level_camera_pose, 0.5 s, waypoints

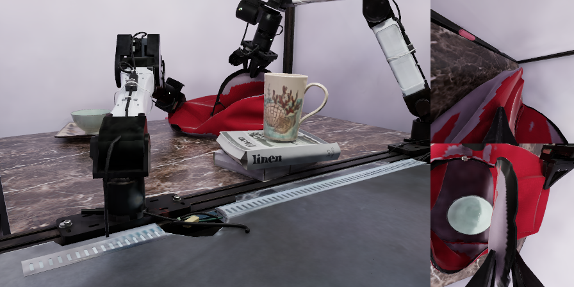R 106 92 1192, -30 91 30, -66 -42 62, 23. L -107 186 1274, 46 38 80, 46 -88 16, 0. Camera 269, 0 25 97, 100 1 0
R526523548470591530434458562023 L473547568546538580546412516000

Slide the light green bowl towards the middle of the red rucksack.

R527523548470591530435458563018 L474548569547538580546413515000
